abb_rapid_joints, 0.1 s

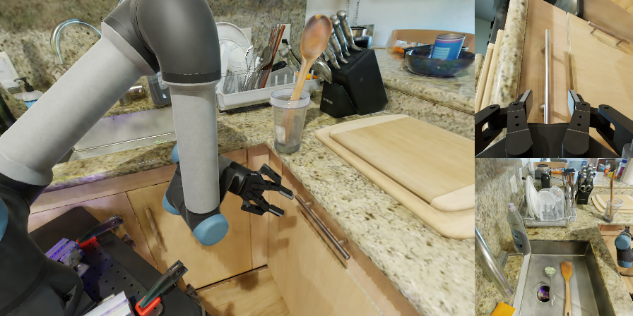R joints -199 -32 127 -239 -141 102, 462 -222 93, 23 -90 -37, -37 27 -89, 45. Camera 64 -405 509, 66 52 -54, 59 -81 -6
MoveAbsJ [-199.2,-32.2,127.4,-239.3,-140.9,102.3], vmax, fine, tool0;
g_MoveTo 45.0;

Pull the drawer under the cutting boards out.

MoveAbsJ [-199.8,-25.6,120.8,-249.1,-142.5,99.0], vmax, fine, tool0;
g_MoveTo 23.0;
